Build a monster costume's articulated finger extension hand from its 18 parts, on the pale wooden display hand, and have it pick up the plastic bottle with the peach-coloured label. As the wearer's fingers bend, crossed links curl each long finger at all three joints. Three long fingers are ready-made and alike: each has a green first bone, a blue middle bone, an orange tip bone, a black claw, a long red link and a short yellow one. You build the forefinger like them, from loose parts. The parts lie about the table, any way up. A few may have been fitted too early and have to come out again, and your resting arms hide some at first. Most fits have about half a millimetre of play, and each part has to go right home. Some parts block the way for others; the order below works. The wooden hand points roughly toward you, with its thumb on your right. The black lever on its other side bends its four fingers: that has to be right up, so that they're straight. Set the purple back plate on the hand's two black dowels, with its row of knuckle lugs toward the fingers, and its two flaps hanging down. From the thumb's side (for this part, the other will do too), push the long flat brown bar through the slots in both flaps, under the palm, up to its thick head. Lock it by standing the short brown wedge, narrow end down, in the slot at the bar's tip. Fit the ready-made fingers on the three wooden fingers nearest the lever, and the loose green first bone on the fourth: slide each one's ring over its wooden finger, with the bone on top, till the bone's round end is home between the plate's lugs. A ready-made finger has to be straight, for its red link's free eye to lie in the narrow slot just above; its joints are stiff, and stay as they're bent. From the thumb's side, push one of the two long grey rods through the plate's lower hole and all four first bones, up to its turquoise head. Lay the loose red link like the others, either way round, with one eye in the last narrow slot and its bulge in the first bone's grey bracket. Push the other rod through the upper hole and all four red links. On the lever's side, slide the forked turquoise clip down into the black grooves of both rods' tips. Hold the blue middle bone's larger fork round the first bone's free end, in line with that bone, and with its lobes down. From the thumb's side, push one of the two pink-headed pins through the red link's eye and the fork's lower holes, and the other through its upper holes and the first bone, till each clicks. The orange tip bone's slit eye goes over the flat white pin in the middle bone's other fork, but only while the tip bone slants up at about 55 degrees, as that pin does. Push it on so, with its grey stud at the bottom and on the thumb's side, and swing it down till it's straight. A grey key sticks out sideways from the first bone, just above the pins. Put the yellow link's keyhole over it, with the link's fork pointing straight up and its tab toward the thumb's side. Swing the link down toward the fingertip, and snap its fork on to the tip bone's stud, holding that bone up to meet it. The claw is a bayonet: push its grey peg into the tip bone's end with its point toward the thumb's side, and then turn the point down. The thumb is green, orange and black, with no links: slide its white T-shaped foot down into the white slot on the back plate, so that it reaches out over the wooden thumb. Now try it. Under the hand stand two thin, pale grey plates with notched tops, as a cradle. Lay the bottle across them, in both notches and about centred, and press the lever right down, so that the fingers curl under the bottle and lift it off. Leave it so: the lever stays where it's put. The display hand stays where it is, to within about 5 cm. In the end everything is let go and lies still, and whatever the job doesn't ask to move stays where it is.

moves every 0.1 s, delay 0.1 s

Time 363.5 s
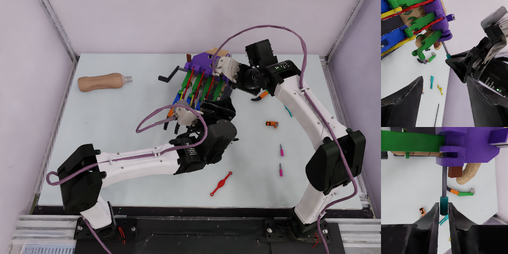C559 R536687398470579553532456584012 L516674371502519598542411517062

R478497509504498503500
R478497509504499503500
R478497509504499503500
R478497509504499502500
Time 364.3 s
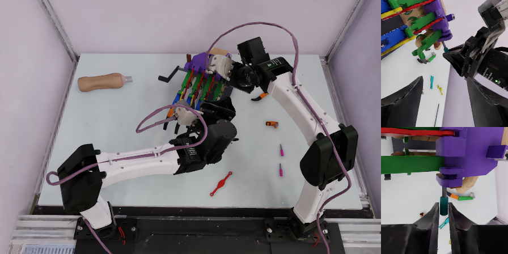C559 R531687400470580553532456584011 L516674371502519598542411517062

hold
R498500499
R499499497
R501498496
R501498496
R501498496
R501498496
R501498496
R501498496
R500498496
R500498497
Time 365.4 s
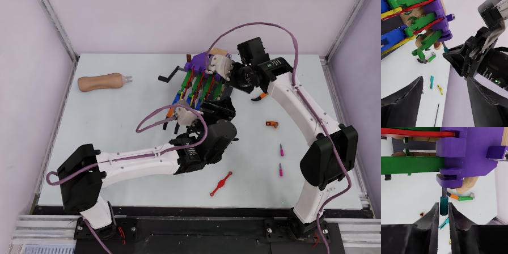C559 R531687400470579553532456584011 L516674371502519598542411517062

R500498497
R500498497
R500498497
R500499497
R501499498
R501499498
R501499498
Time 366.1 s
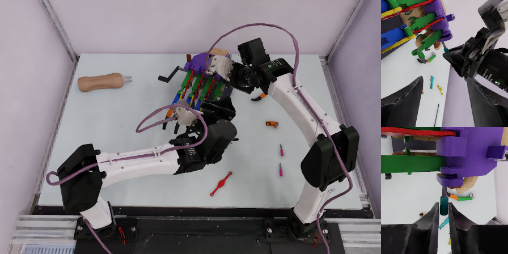C559 R531687400470579554532455584011 L516674371502519598542411517062

R497499499
R495499500
R494499501
R492498502
R490498503
R489498504
R487498505
R485499506
R483499507
R482499508
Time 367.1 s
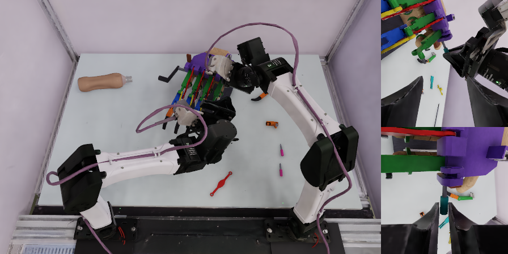C559 R531686400471580553532456584012 L516674371502519598542411517062

R480499509
R479499509
R479499509
R479499509
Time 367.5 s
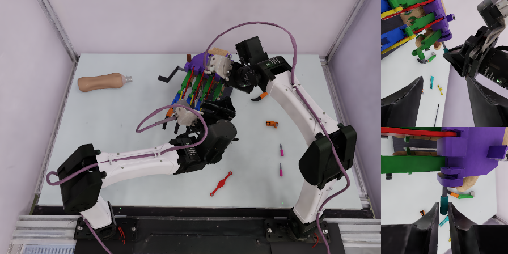C559 R531686399473581552532456584012 L516674371502519598542411517062

R479499510501499503500
R479499510501499503500
R479499510501499503500
R500500500500500500500
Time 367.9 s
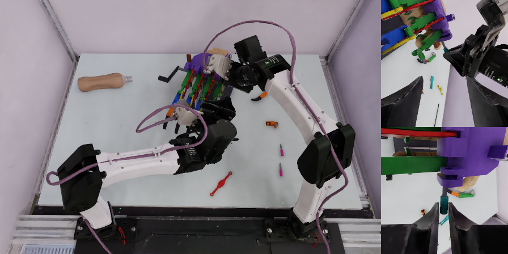C559 R531686400474582551532457584012 L516674371502519598542411517062

R500500500500500500500
R502500499
hold
R504500500
R506500501
R506500501
R506500501
R506500501
R506500501
R506500501
R506500501
R506500501
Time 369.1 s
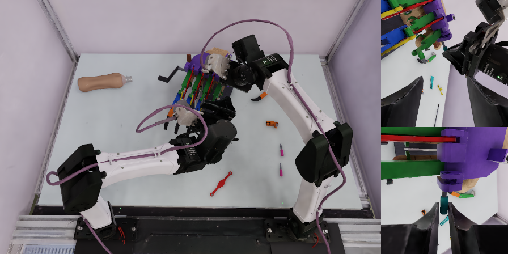C559 R530686400474582551532457584012 L516674371502519598542411517062

R505500501
R505500501
R505500500
R504500500
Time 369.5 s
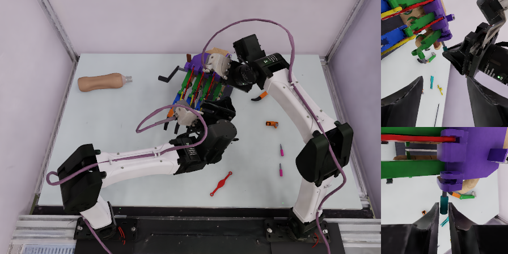C559 R530686400473582551532458585012 L516674371502519598542411517062

R503500500
R503500500
R503500500
R503500500
R503500500
R503500499
R503500500
R503500499
R503500500
R503501499
R502500500
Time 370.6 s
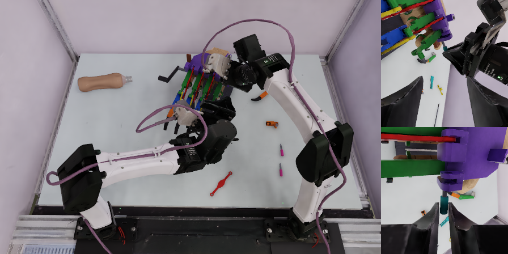C559 R530686400473582551532458585012 L516674371502519598542411517062

R502501500
R502500500
hold
R499500501
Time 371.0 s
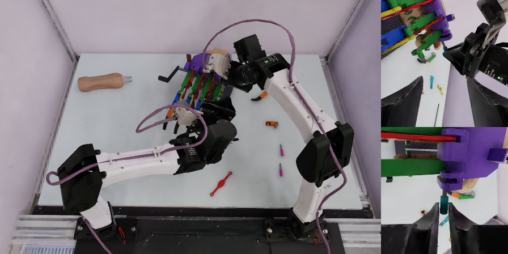C559 R531686400473582551531458585012 L516674371502519598542411517062

R496500502
R494500502
R492500503
R490500504
R489500506
R488500507
R486500507
R485500508
R485500508
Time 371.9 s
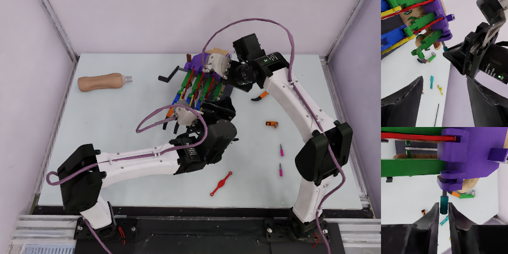C559 R531686400474583550531458585012 L516674371502519598542411517062

R485500508
R485500508
R485500508
R485500508
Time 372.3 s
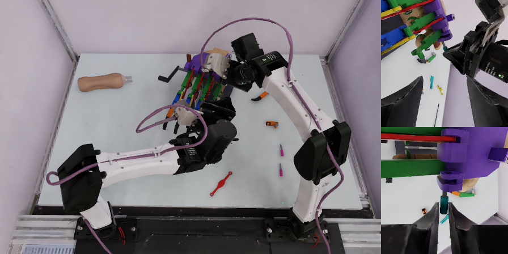C559 R530686400476583550532459585012 L516674371502519598542411517062

R487500507502499503500
R489499506502499503500
R492500505502499502500
R495500504
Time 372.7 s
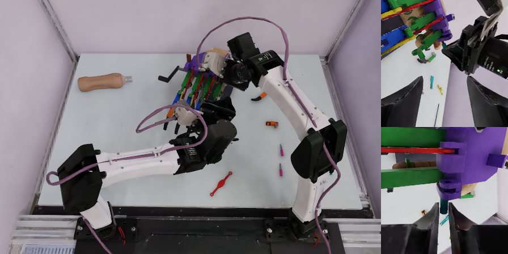C559 R528686401476583550532458585012 L516674371502519598542411517062

R497500503
R499500502
hold
hold
R501500501500500501490
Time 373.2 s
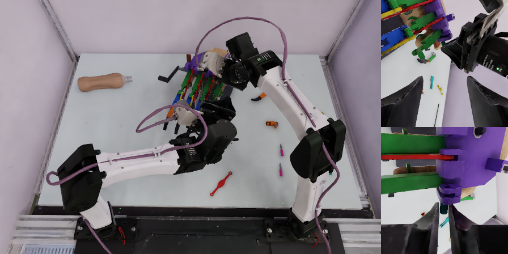C559 R527686402475582551532457585012 L516674371502519598542411517062

R501500500
R502501500500500500514
R502501499500500500507
R502501499500500500506
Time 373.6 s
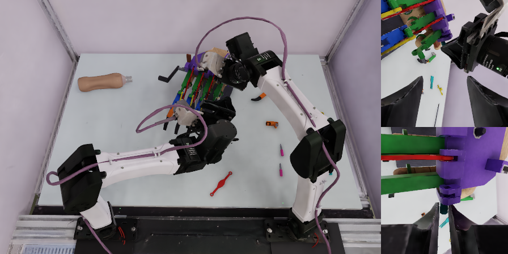C559 R526686402474581552533457584016 L516674371502519598542411517062

R506504495497501498500
R508505495497501497500
R508505495497501497500
R508505495497501497500
R507505495497501497500
R507505495497501497500
R507505495497501497500
R507504495497501497500
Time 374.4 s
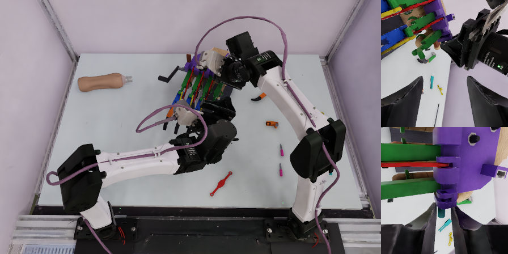C559 R525685403472580552533457584019 L516674371502519598542411517062

R505504495498501498500
R504503496
R502502498
R502501498
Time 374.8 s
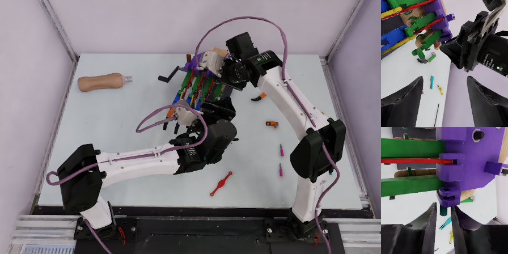C559 R526686402473582551532458585018 L516674371502519598542411517062

R502501498
R501501498
R501501499
hold
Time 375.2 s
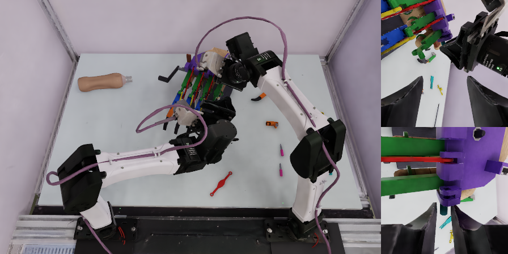C559 R526686402474582551532458585018 L516674371502519598542411517062

hold
hold
R500498499
R500497500
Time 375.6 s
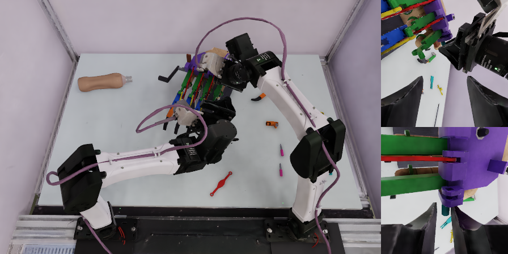C559 R527687401474582550532458585018 L516674371502519598542411517062

R499497500
R499496500
R499496500
R500496500
R500497501
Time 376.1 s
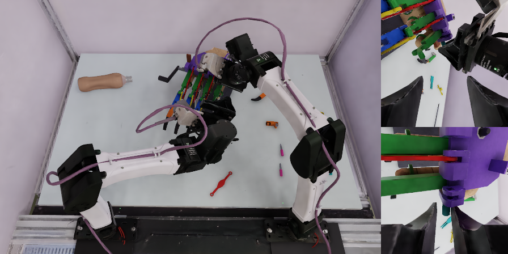C559 R527687401474583550532458585018 L516674371502519598542411517062

R499498501
hold
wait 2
R497490497 L487497497498502507500
R495480493 L473493493496504513500
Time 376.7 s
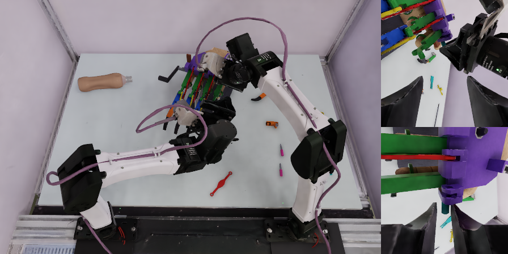C559 R527686401474582551532458585018 L516674371502519598542411517062

R500470487 L452489485494507523500
R505463481 L434486479492509530500
R509478469497495495500 L422492475490510534500
R511492459494490490500 L420503471488511538500
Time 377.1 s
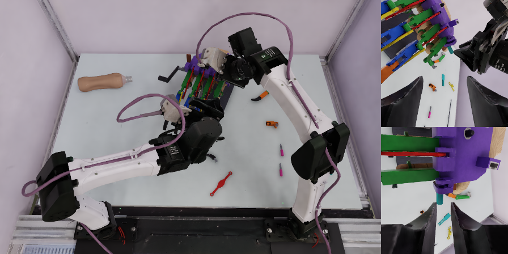C559 R527679399473581552532456584018 L504668366504523597555418517062

R511510444491480484504 L422519468486512541500
R510528433488471478500 L424529466485513542500
R512543424485464474507 L423536467483514542500
R512545424484461474505 L422537468483514540500
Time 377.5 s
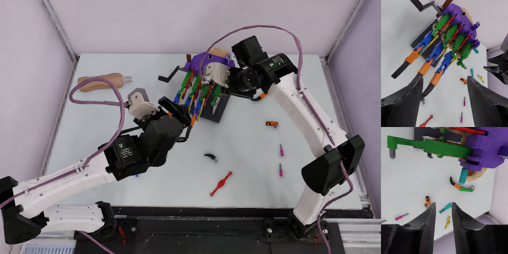C559 R530680384476587543513459590022 L480665358505532595578439516062

R510548426484459475500 L421538471481515539500
R508550428484459477500 L423539473479517538500
R500556433484460479500 L430534485480519535500
R494561438484462481500 L439528494481522531500
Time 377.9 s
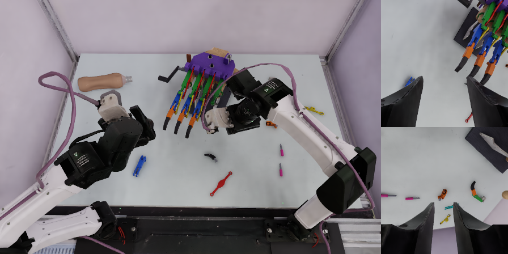C559 R533694361484596523470473591025 L454671352501545589593468516062

R484562448486468484500 L453518503487524525500
R478563456489473487500 L467509508492526520500
R477555466493480490500 L481499509498526515500
R479552472494484491500 L488493511502524511500
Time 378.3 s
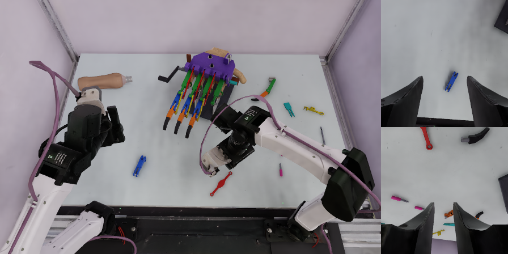C559 R529711344494599508439490579025 L434676353496557582599492511062

R486544478495488491500 L499490510504520507500
R491538481496491492500 L505489509505515503500
R497526487496494493500 L510489508505512501500
R501518491497497494500 L509489508505508500500
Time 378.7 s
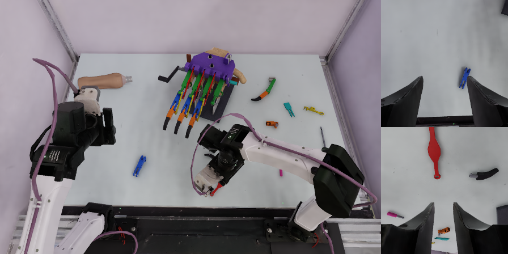C559 R523722338497600505429494571025 L430677353503559581600500497062

R504513494496499494500 L506488508505505499500
R506512494496499494500 L504488509505503499500
R507512493496499493500 L503489508505502499500
R508512492496499493500 L502491506504501499500
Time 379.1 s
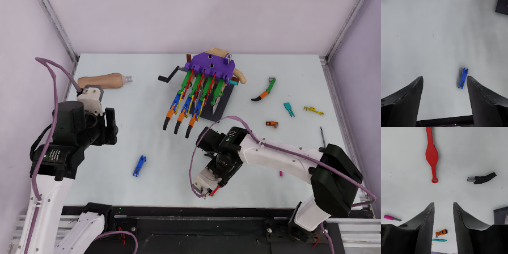C559 R522723338496600506429493570025 L431676354507558581600500492062

R508511493496499493500 L500494503
R506507494497499495500 L500497501
R505502496498500497500 L499499500
R504499497
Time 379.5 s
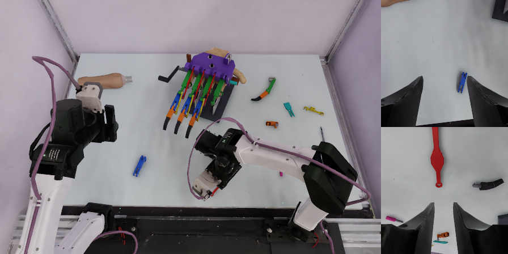C559 R523726337500600503428498569025 L432674356508555583600499491062

R503499498
R501499499
hold
hold
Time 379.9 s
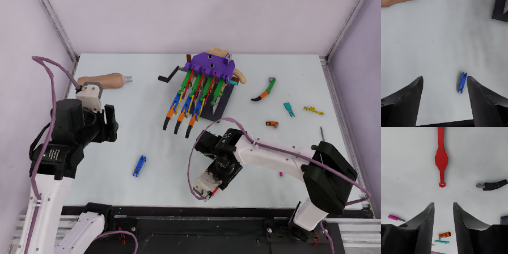C559 R524726336502600502428500569025 L432674356508555583600499491062

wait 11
R496494510498507508500
R494490520496514515500
R491481534495521525500
R488472547495527533500
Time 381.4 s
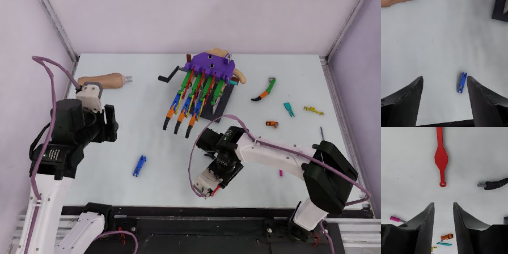C559 R525726338499600499432500574025 L432674356508555583600499491062

R487462554497528539500
R486453557499527542500
R491446557502524543500
R495442557504522542500
